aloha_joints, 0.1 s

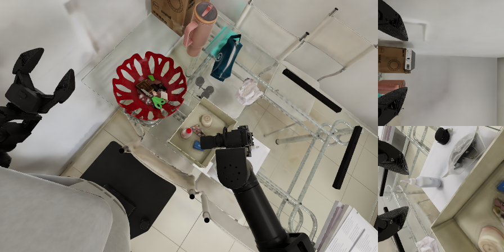R joints -66 -53 85 -109 57 22 90, 523 -315 164, 42 -44 -80, 76 65 4, 67. L joints 66 21 13 -141 18 -35 12, 304 313 375, 96 3 29, 2 -100 3, 92. Camera 241 -66 855, 26 -2 -97, 58 -80 17
[1.146, 0.370, 0.221, -2.468, 0.318, -0.606, 0.211, 1.00, -1.160, -0.927, 1.480, -1.907, 0.995, 0.385, 1.563, 0.72]

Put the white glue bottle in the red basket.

[1.146, 0.370, 0.221, -2.468, 0.318, -0.606, 0.211, 1.00, -1.168, -0.953, 1.480, -1.880, 1.022, 0.358, 1.594, 0.72]
